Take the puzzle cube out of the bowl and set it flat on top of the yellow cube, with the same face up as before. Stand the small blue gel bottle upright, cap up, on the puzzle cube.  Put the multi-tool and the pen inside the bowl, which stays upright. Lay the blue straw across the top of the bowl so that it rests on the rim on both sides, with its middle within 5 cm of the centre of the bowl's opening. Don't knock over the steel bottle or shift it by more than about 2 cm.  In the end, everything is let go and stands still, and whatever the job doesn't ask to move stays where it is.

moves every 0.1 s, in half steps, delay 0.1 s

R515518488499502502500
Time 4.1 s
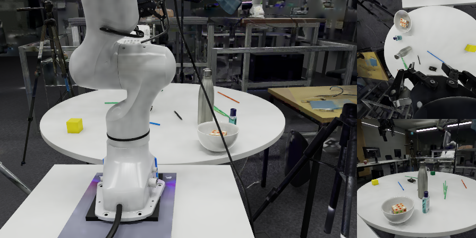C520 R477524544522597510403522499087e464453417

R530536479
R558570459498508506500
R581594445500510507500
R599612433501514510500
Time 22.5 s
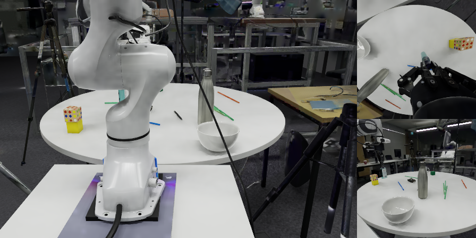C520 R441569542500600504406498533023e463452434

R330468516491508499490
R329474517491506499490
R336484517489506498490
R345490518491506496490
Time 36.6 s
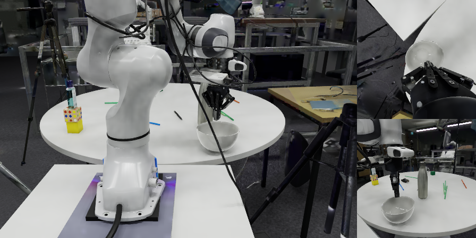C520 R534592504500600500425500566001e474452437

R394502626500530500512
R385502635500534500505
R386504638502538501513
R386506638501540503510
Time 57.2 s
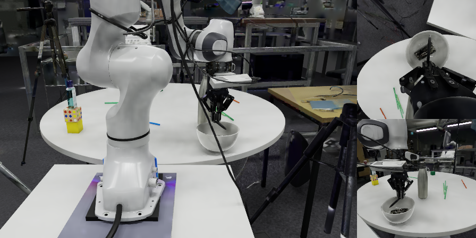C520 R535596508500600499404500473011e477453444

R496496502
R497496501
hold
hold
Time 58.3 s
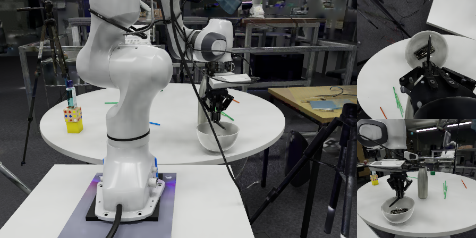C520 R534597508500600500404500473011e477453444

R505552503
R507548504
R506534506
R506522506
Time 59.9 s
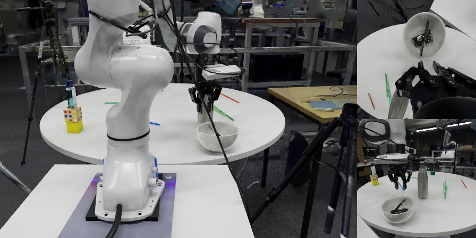C520 R523590520500600503412501452038e474452441

R364504602493426500508
R369516606493430500505
R373524611493442500508
R374530616493452500505
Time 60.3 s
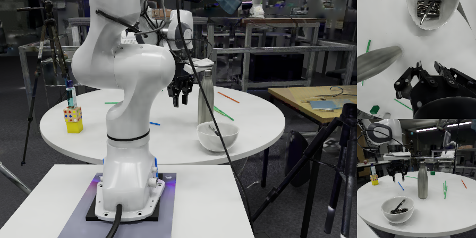C520 R501589536501600503436503423048e471453446

R374534621493470500508
R373536625494484501505
R373540625494496501508
R370542626494502501505
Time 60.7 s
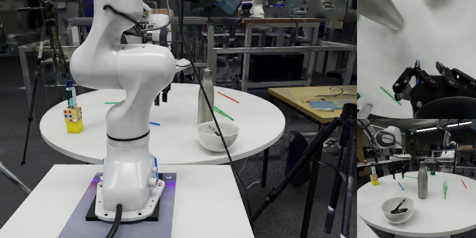C520 R480593553501600502451502413058e469456460

R373546622494504501507
R377548618494504501500
R403550597493506500500
R428550575491506499500
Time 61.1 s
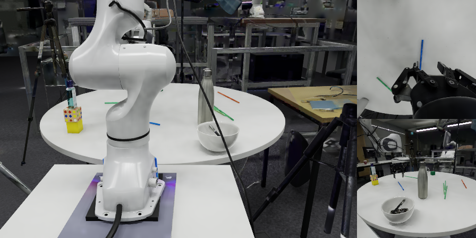C520 R460599570499600503452503412065e465463474

R463536545492506497500
R486520525492506497500
R501506510493504496500
R503498502493504496500
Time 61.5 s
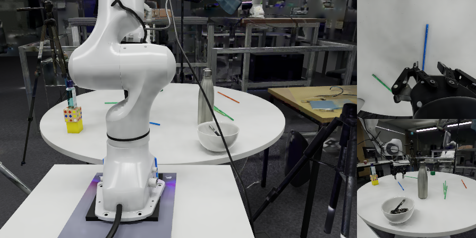C520 R453605577498600502452501412065e463468483

R504494498493504496500
R505494496493504496500
R504496498495504497500
hold
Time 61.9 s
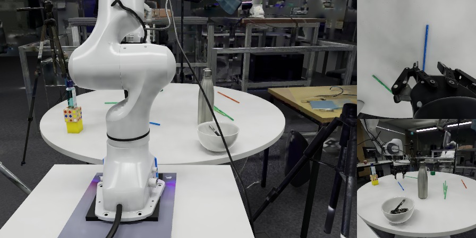C520 R453604578500600501451500413065e463469484

hold
hold
hold
hold
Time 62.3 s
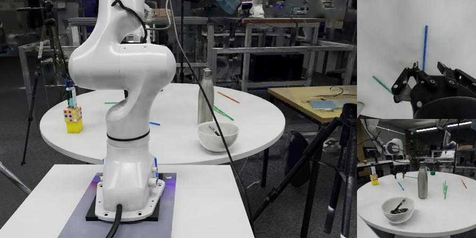C520 R454604577500600500450500413065e463469484

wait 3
R500522500
R500546500
R502572501
R500590507
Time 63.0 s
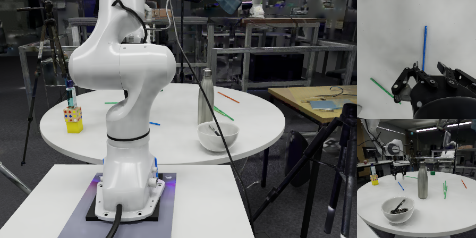C520 R454607576500600498450498413065e463470485

R501584510
R501572513
R500544514507500500500
R502520516507500500500
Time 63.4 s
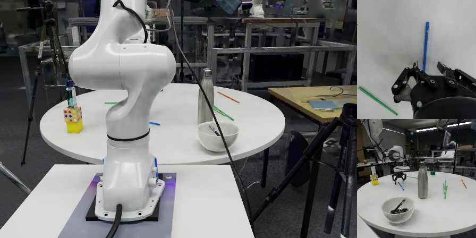C520 R454619576500600497450497413065e463475491

R500504514507500500460
R501498513507500500460
R501498510507500500460
R502500508504500501460
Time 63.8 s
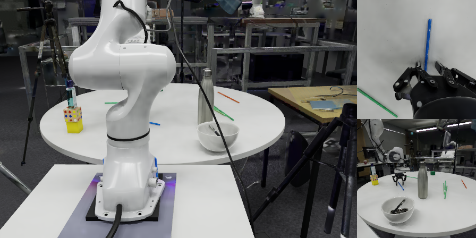C520 R453621577500600498450498413048e463477493

R502500504504500501460
R502502501503500499465
R501502498502500501474
R503502495500500500483
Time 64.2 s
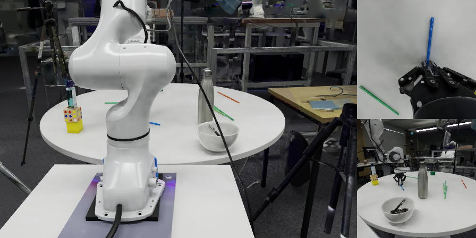C520 R453620578500600500450500413013e463477493

R502502494500500500492
R502502494500500500493
R502502494500500500493
R502502494500500500493
R502502494
R502502494
R502502494
R502502494
R503476492
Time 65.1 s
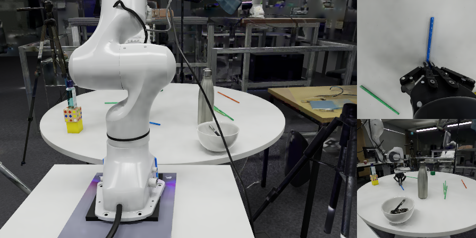C520 R453620578500600500450500413007e464476492

R504450491
R532416466498508499493
R559388438498514499493
R592382403496524499493
R612386375494530501493
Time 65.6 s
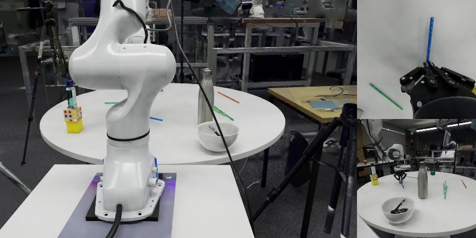C520 R458613577500600502447502415007e465472487

R622400357494534501493
R622414350495536504493
R617426347495536504493
R614434347497534505493
